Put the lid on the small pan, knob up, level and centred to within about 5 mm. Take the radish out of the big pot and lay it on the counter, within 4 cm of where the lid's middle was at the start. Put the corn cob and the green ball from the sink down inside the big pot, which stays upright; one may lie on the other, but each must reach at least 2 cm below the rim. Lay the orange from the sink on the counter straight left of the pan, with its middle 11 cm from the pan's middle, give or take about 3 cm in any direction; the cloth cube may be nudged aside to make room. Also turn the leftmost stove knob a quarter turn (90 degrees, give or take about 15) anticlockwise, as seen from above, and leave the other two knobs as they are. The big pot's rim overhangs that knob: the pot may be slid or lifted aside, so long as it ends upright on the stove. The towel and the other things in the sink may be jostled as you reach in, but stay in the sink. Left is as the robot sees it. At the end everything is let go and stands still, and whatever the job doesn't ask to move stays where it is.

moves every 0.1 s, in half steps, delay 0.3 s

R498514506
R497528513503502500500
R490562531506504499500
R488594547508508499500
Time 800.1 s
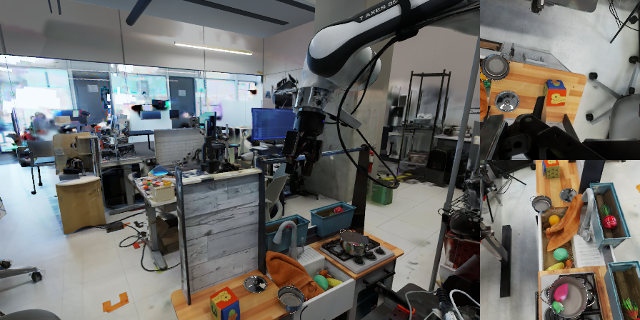C513 R541544398481596481432474431089e632461322

R485624560510510498500
R486640568511510496500
R485646573512510494500
R485648575512512494500
R484646577512512494500
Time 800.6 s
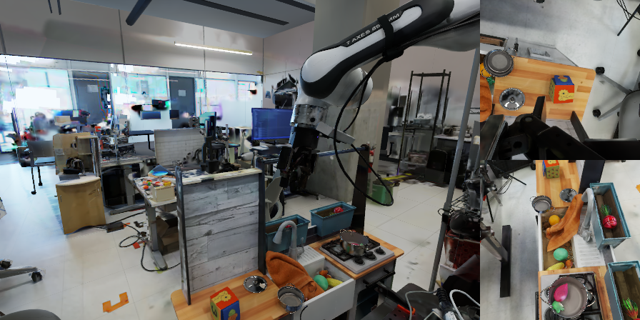C513 R538559405481597486429476434089e627462327

R484644577512512494500
R484642577514514496500
R481642577514514496500
R478640580512514494500
R476640583512514494500
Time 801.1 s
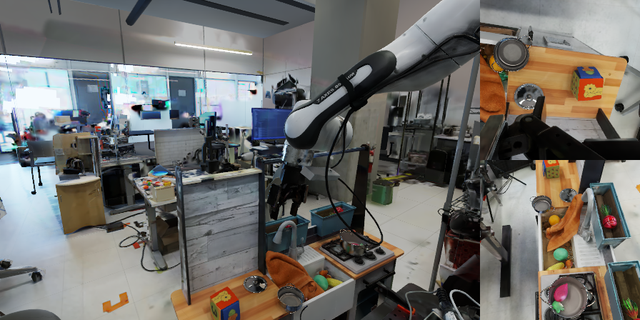C513 R535587417483598494424483437089e614467341

R473642587512514494500
R473644589512514494500
R472646588512514494500
R469646588512514494500
R468648587514514493500
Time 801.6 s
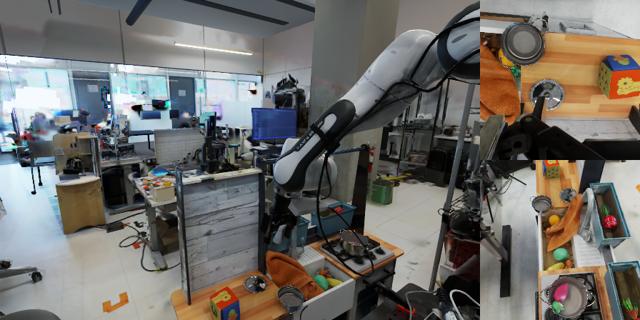C513 R532613429485599502419489443089e601478356

R466648589514512493500
R467642584515512494500
R469636583514512496500
R472608570511510496500
R476580558511508496500
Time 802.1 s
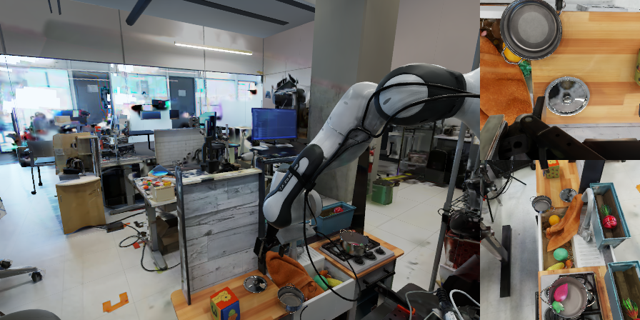C513 R529640442489599509414495449089e588496368

R480544543508504496500
R484518529507502498500
R489504520
R494498513
R498498512
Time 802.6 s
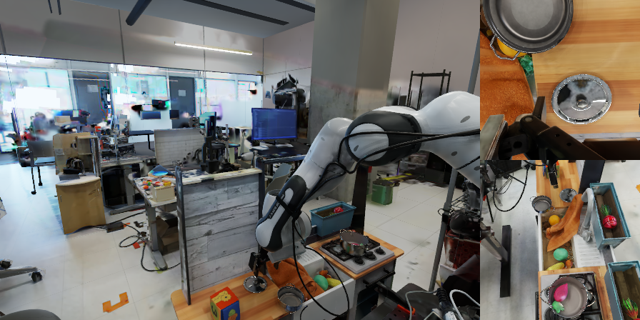C513 R526655450492599513412499452089e580511373

R500500510
R501502506
hold
hold
hold
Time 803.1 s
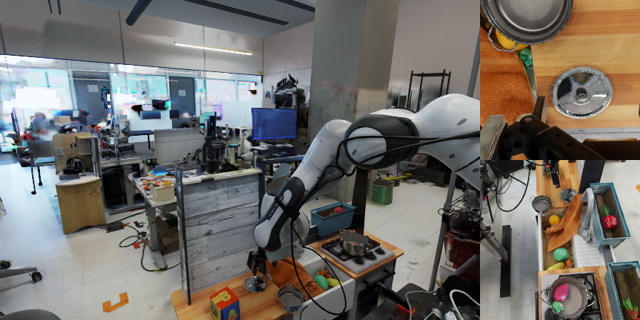C513 R525654451492599514412500453089e580512373

hold
hold
hold
R496508507502500501460
R490518515503500503460
R478544534505500504460
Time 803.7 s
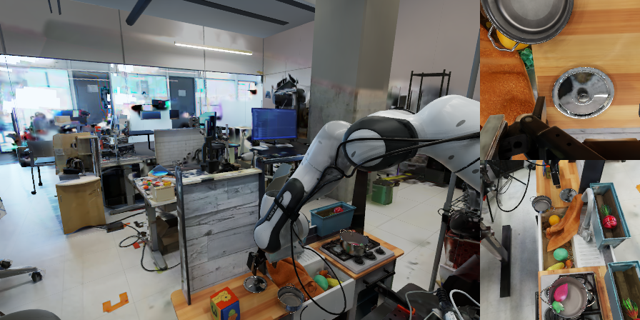C513 R525655451492599515412500453089e579514373

R467566550508500506466
R463580558509500508475
R465588559509500508485
R471582551508502506495
R475570544506502505500
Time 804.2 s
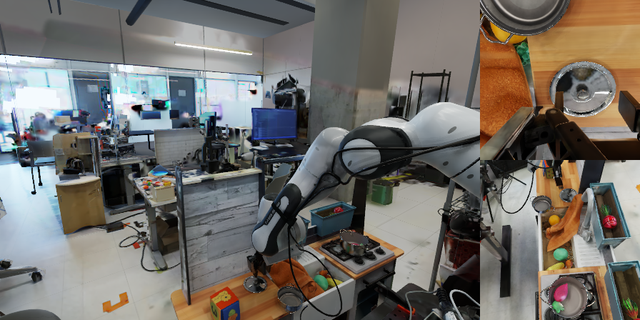C513 R522661456491598517412501452047e578520375

R481556536503502505500
R483546530
R489530522
R493518518
R496508512
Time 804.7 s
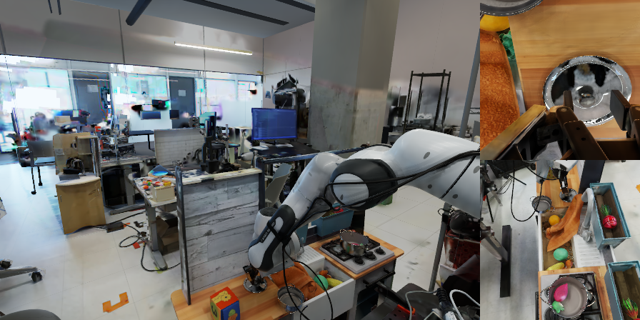C513 R519673461490597521412501453042e576535377

R498502509
R501500506
R502500504
R503502503499500502460
R500502500497500500460
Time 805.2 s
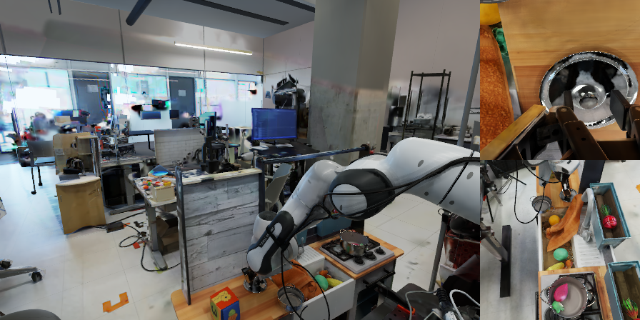C513 R518676463489597522412501453042e576539378

R498502496497500500460
R498502496497498500471
R498500496498498499480
R500500497498498499483
R500500497498498499483
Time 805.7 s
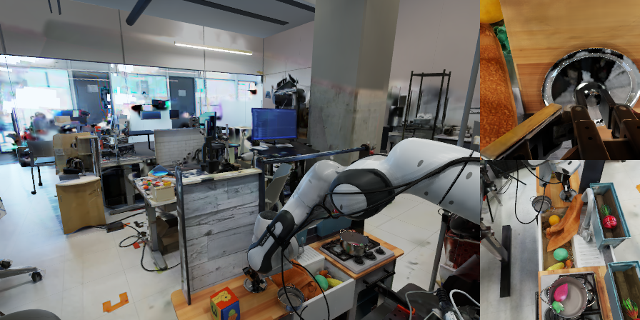C513 R518676464488597521411500453018e577539378

R501500498498498499483
R501500498
hold
hold
hold
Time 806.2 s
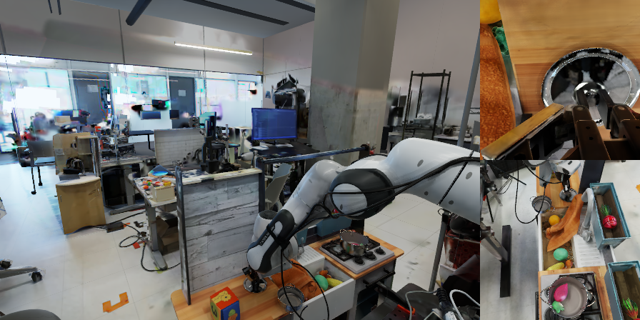C513 R518676463489597521412500453018e577539378

R510484488498500499490
R519466477497500495490
R522432474497500495490
R522400474497500495490
R523378472500500500490
R527370467502500504490
R556404453
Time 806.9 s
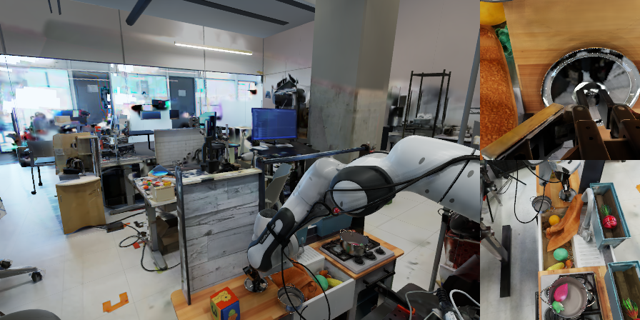C513 R518672463489597520412500452018e577535378

R582440441502502501490
R602468429
R611482421
R612480416
R610474416
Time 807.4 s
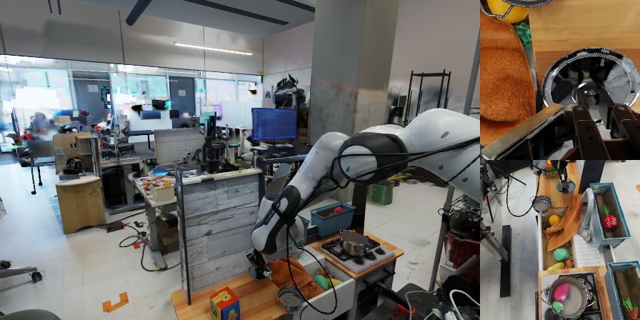C513 R525659459489597520412500452018e580519377

R600476422
R594480427
R572494443
R554506459
R535514477
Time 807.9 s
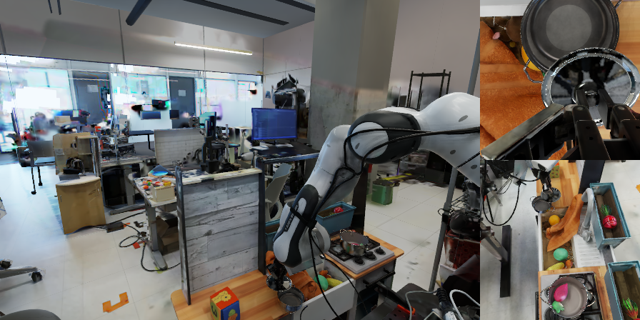C513 R544661445489598519412499452018e585511377

R522518489506502502490
R511512499506504502490
R507504504506504502490
R506496508506504502490
R504492511507504504490
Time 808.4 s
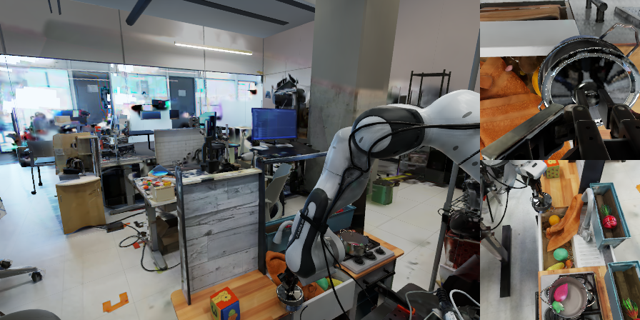C513 R549665440489598518413499452018e587510378

R504490511507504504490
R504490511507504504490
R506494508506504502490
R509496502
R507498498
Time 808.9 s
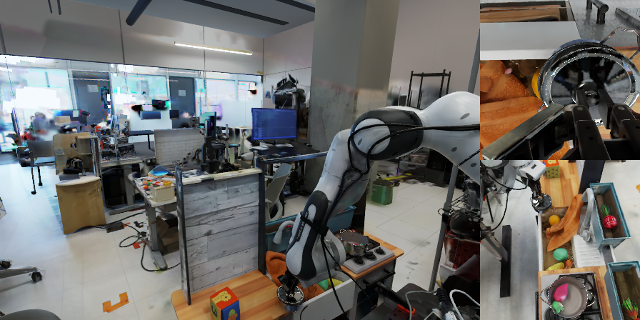C513 R548665440489597519412499452018e587511379

R505498497
R504498498
hold
hold
hold
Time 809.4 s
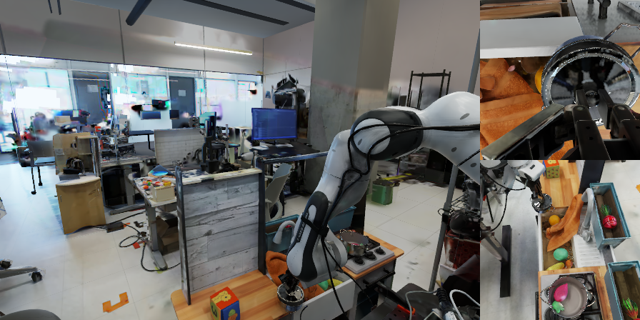C513 R549665441488597521412499453018e587511379

R496506505
R492514509502500501490
R496516505
R500518500500500500490
R500516500
R499514502
R496510505
R496508505
R495506506
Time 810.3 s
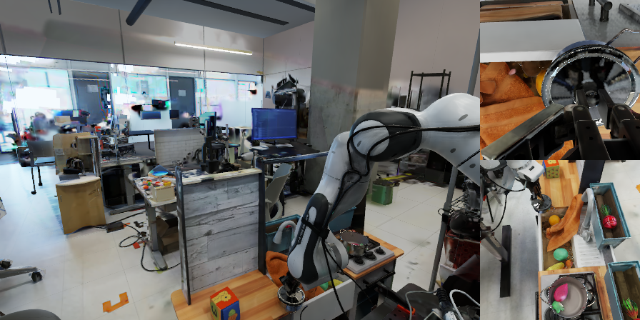C513 R550667440489597521412500453018e587512379

R495506506
R495506506
R496506505
R496506505
R497504503
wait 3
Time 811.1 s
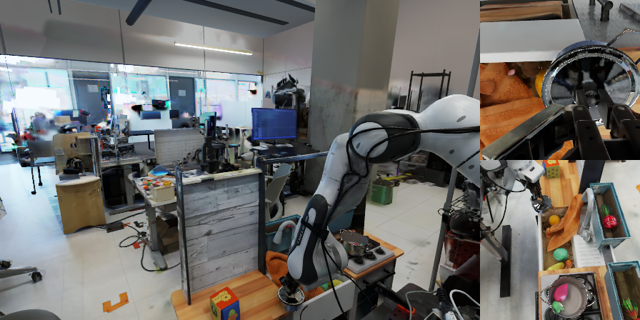C513 R550668441488597521412500453018e587513379

hold
hold
R500498497498500499519
R500498497498500499519
R500498497498500499519
R500498497498500499518
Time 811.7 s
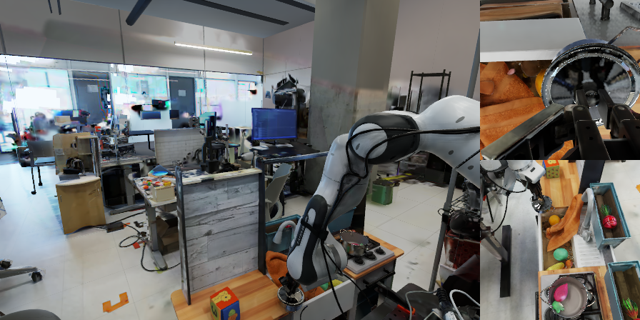C513 R550668441488597521412500453018e587513380

R500484497498500499508
R500470497
R501438498498502499500
R507410498494504498500
R520412501484518497530
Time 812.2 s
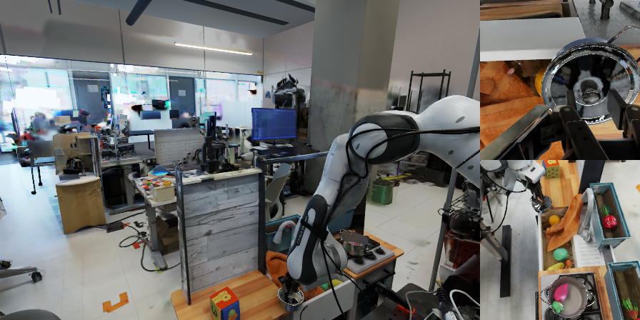C513 R549667441488597521412499453037e587511379

R535422505475532495530
R550450515464552497528
R558476527454566499519
R557494541449576505509
R557504554448582509500
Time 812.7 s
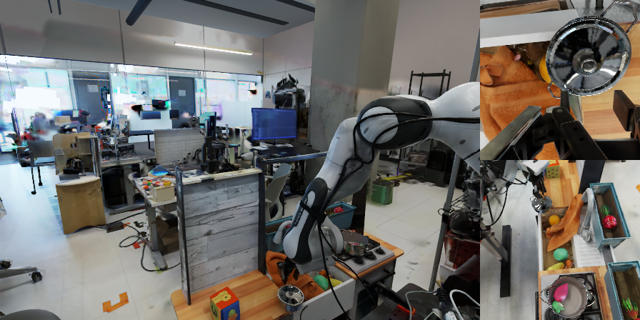C513 R551656445490598515407496464057e591505378

R553510559450584516500
R547518559451586522500
R534528553454582525500
R525534549459578526500
R509548536465568523500
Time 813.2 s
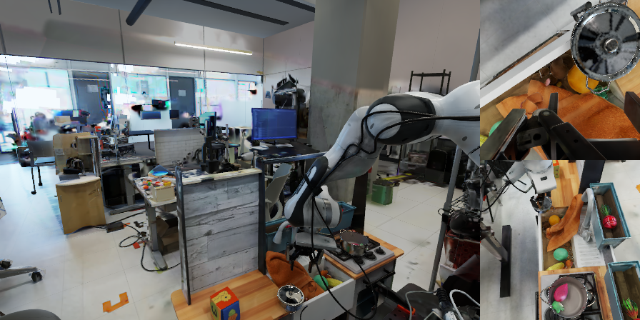C513 R563653454484598490402485516067e600505383

R497558526471560523500
R486558514476546517500
R484552507481536513500
R483534505486524507500
R487518503489514504500
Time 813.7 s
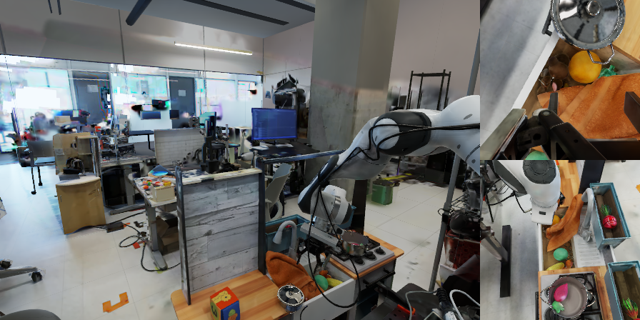C513 R568660461462591483420478556067e610514392

R492508501493510502500
R494502501494506501500
R497502497493506499500
R500504497493506499500
R501504496494504501500
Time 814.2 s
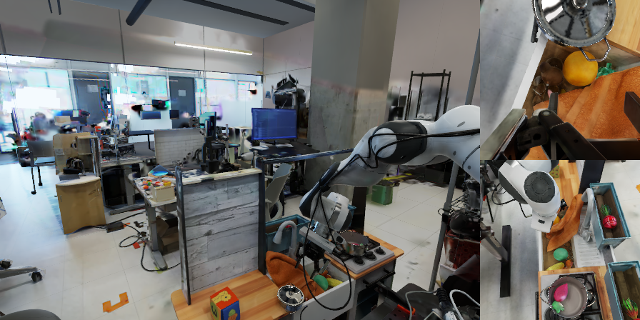C513 R566664462458589483426477563067e611519395

R504504495
R504504498
hold
hold
hold
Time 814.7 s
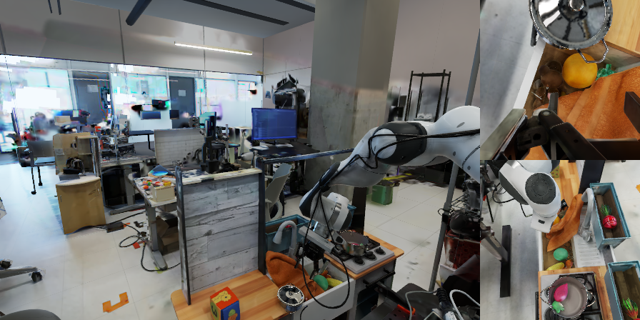C513 R566664461457589482428478566067e612520395

hold
hold
R492516506501496498482
R485534516504492498482
R473556514504486498484
R464574509505482497494
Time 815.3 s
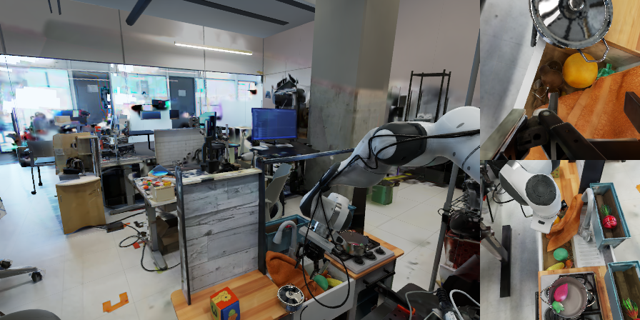C513 R566665462457588482428478566064e611522395

R462582502504478498500
R461582497504478498500
R466576498504478498500
R470570499506480499500
R473562501506482499500
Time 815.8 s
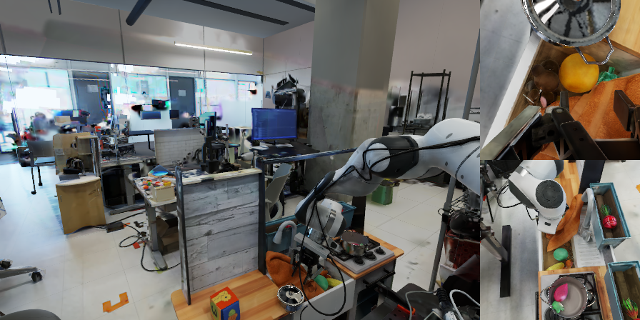C513 R560675462459589479423478560048e609531396

R474556500506484499500
R477550499503484500500
R478546498503486500500
R482542500503488500507
R484538500504488498507
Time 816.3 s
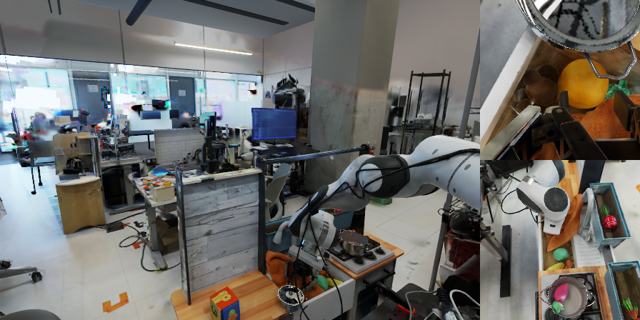C513 R556686460461589476418478553048e606542396

R484536500504490498515
R484534500504490498511
R487534500506492499508
R492538501505492497500
R498532499505494497500
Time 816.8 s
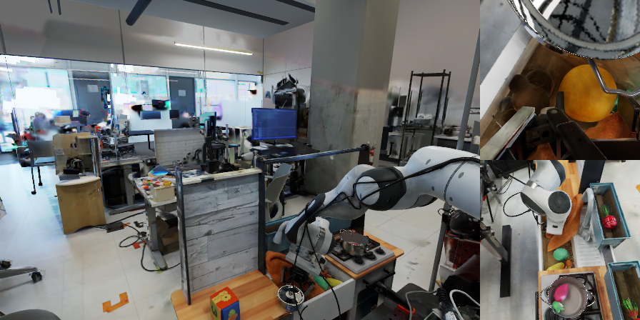C513 R552691459462589474416478549063e604549395

R503520500507496498500
R505510504507498498500
R505506504507498498500
R505506504507498498500
R505506504507498498500
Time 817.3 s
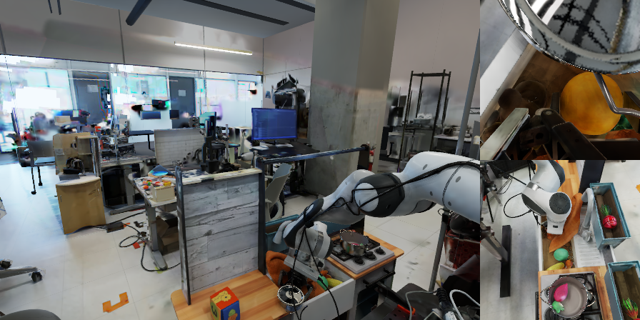C513 R551694457462588473415478548063e604552395

R505506504507498498500
R505506504507498498500
R505506504507498498500
R503504503
hold
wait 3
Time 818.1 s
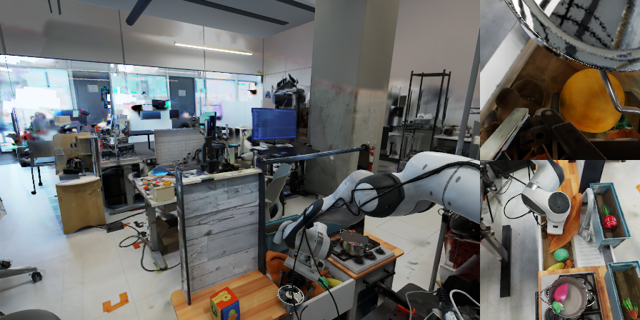C513 R551695458463589475415477547063e603552395

hold
hold
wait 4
R501498498497500500460
R501498498497500500460
R501498498497500500460
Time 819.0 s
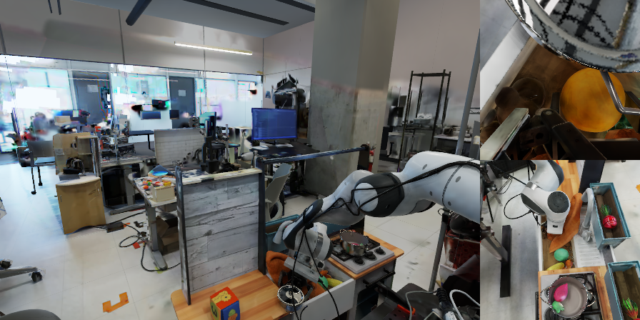C513 R551695458463590476414477547063e603552395

R498500496497500500460
R497498497497500500460
R497498497497500500460
R497498497
R497498497
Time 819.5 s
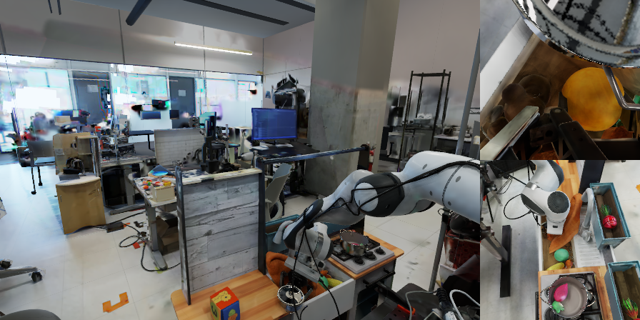C513 R552695458463590476414477547051e603552395

hold
hold
hold
hold
R499500504
hold
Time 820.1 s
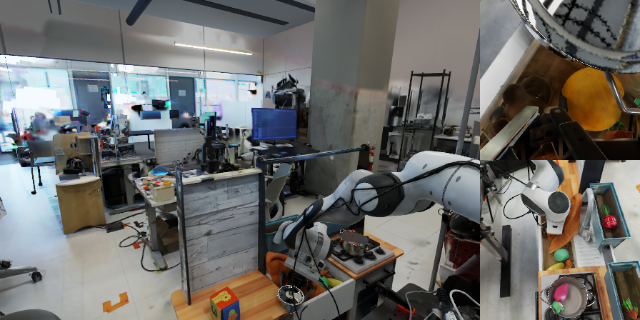C513 R552695457463589475414478547051e603552395

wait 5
R508488494
R516472490
R523458491499498502490
R529444490
R535434492
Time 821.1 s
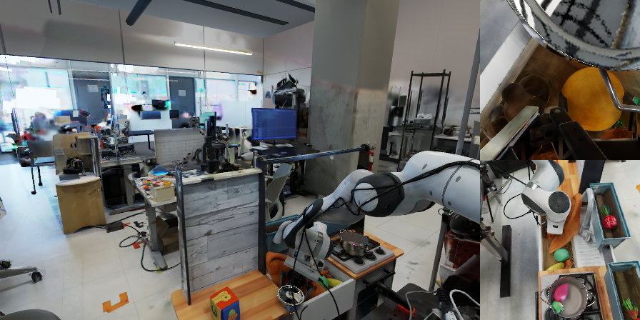C513 R552695458463590475414478547051e603550395

R540430489
R543430489
R545430485497496503490
R545430485497496503490
R545430485497496503490
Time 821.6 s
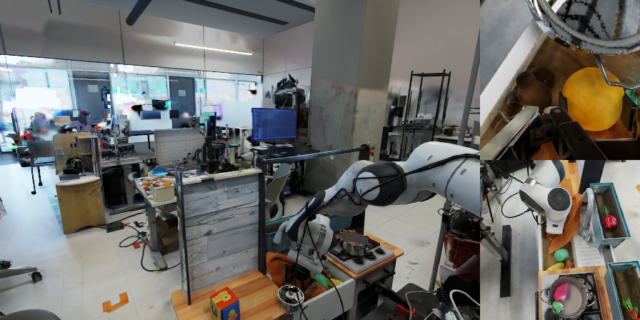C513 R557686460464590475414479547051e605543396

R550426486
R554422487
R557412484
R556402482
R528386482502498501490
